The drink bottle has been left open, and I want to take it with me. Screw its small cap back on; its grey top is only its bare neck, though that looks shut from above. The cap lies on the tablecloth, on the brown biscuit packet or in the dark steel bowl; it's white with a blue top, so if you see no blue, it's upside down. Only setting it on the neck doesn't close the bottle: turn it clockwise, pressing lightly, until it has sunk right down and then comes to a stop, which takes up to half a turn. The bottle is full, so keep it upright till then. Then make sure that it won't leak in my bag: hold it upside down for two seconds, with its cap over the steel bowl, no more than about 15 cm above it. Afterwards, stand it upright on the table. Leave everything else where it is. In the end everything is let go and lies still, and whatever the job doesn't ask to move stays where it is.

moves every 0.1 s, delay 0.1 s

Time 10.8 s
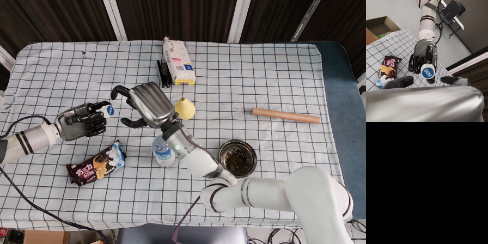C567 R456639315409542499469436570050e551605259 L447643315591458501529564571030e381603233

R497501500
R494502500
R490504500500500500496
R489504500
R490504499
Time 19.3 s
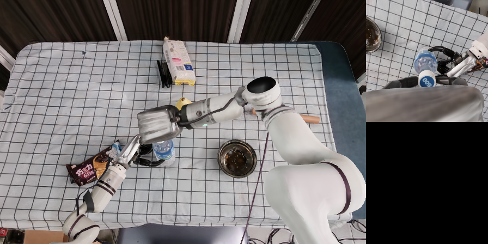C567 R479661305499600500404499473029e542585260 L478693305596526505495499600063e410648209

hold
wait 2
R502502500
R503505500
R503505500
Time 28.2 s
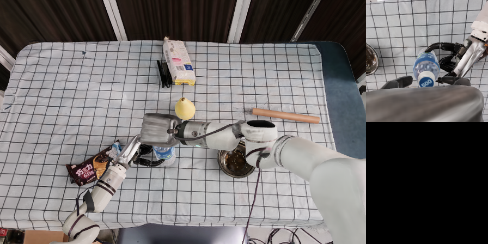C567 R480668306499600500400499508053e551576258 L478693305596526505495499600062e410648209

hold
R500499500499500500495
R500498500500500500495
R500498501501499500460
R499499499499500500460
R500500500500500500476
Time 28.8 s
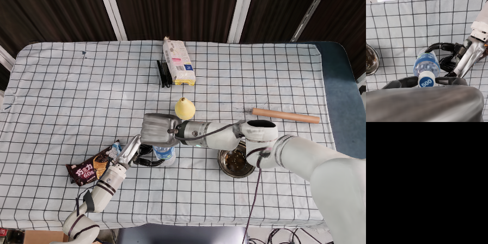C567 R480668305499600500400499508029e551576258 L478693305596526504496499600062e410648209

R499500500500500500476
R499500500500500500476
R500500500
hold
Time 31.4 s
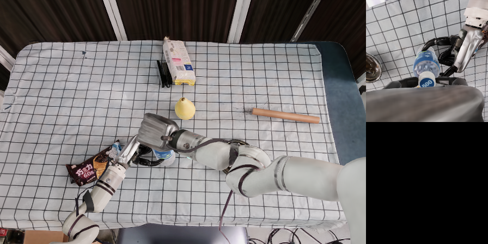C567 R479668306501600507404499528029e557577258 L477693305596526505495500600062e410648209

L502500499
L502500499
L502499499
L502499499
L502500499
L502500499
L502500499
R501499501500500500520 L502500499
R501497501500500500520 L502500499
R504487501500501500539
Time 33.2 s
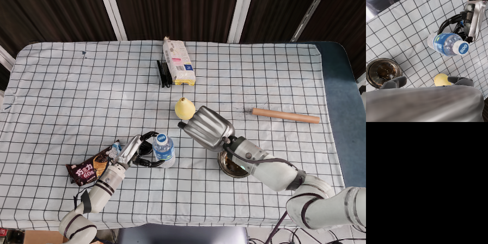C567 R512659305473596511423471556077e584578246 L479687304597525502496506600062e405646209

R569504497500518516508 L516463504484501480490
R570505497500518516510 L522467502480502478490
R569505498501518516508 L527465502479502475490
R569506497501518515510 L527467502478502475490
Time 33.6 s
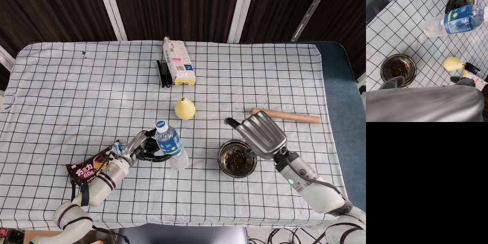C567 R539659305454586521449455573087e598587234 L487677303600495498504537593062e401641215

R567505496500518515508 L527468502478502475490
R564505496500517515509 L526468503477502476490
R561504497501516514507 L526467503477502476490
R544504497501512510506 L526466504478501477490
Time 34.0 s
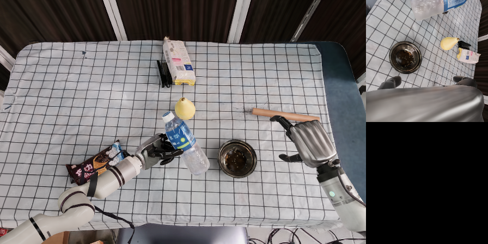C567 R564661304442574534479446582096e604594225 L497669303592461505523566571062e399630232

R530503498500508506505 L527467502479501478490e518463540
R513502499500503503500 L529467500478501478490e523472530
R505501500 L530469498478502478490
L529472498478502478490
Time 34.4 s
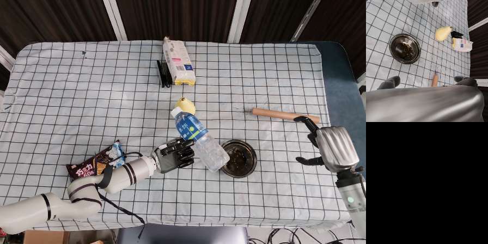C567 R572661303440571538488445583098e606597221 L507661303577442527544579543062e406616246

L530474497477502477490
L531477495476502477490
L531479494476502478490
L530482495475501478490
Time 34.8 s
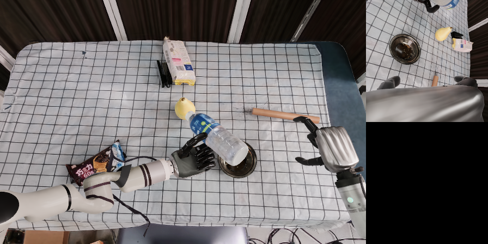C567 R572661303440571538488445583098e606597221 L517658303559438552566574513062e417614251

L530483495475501478490e523510499
L530485494474500479490e522511497
L530484495474500479490
L529484496473499479490
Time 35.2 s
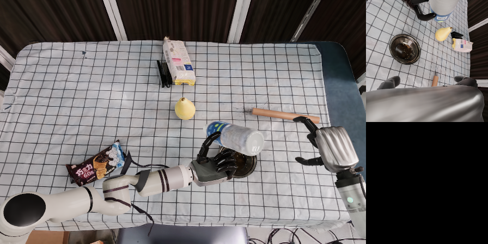C567 R572661303440571538488445583098e606597221 L527657302542453577583554487062e427617251

L528484497473499479490
L527485497474498480490
L526485498475498482490
L520485498482499485490
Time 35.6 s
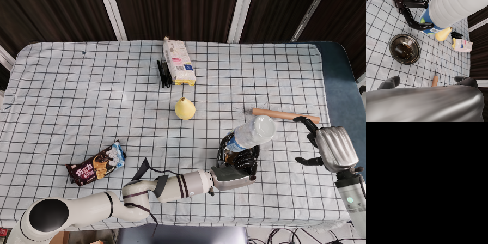C567 R572661303440571538488445583098e606597221 L536657301532476592593528475062e434619250

L514484499489499489490
L507486500495500493490
L504487500500500495490
L502488500502500496490
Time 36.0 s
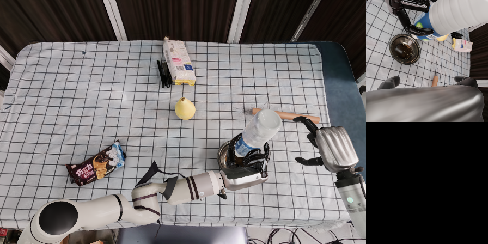C567 R572661303440571538488445583098e606597221 L540657301528488595595516474062e438620249

L502487499501501496490
L501486501501500496490
L502487501502500497490
L502491500
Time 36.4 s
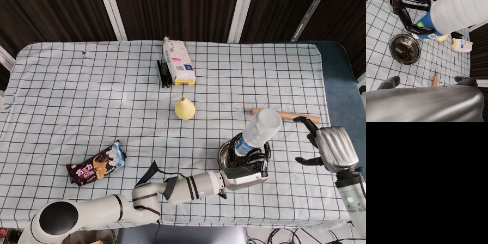C567 R572661303440571538488445583098e606597221 L540655301528487595595514474062e438620249

L501495500
L500496500
hold
hold
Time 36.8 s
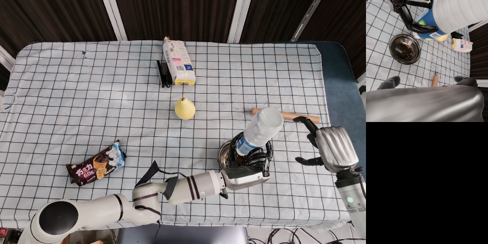C567 R572661303440571538488445583098e606597221 L541654301528486595595513473062e438620249

hold
hold
hold
hold
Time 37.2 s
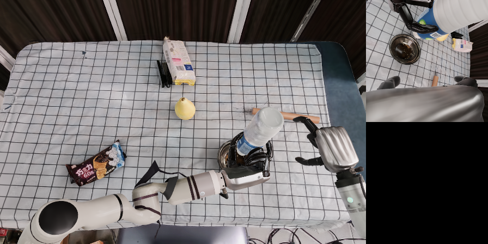C567 R572661303440571538488445583098e606597221 L541653301528486595596513473062e438620249

hold
hold
hold
hold
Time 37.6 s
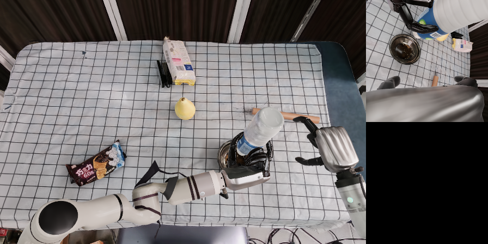C567 R572661303440571538488445583098e606597221 L541653301528486595596513473062e438620249

hold
hold
hold
hold
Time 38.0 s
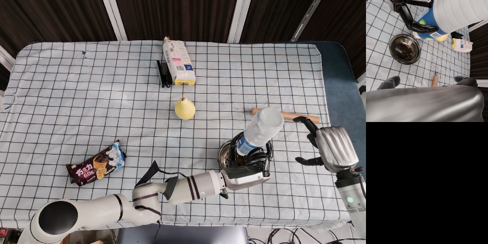C567 R572661303440571538488445583098e606597221 L541653301528486595596513473062e438620249

hold
hold
hold
hold
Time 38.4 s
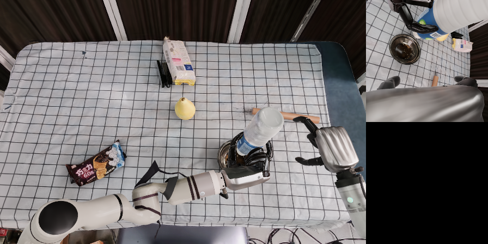C567 R572661303440571538488445583098e606597221 L541653301528486595596513473062e438620249

hold
hold
hold
hold
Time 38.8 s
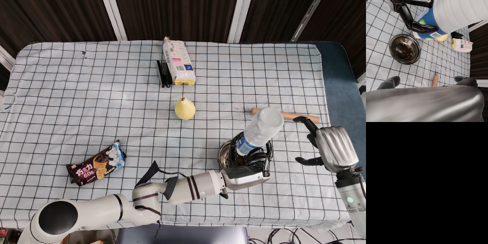C567 R572661303440571538488445583098e606597221 L541653301528486595596513473062e438620249

hold
hold
L496500501504501502490
L493500501509501504490
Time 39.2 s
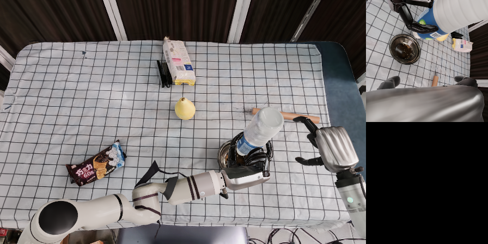C567 R572661303440571538488445583098e606597221 L540653301529485595595515473062e437619249

L485501501518501509490
L480501501525502513490
L476502502528502516490
L475502501529501517490
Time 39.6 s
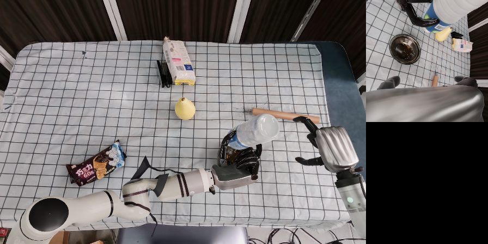C567 R572661303440571538488445583098e606597221 L534653302534463586591535479062e432618250

L474503501529501517490
L474504503528501517490
L474503503528501518490
L475504502528500518490
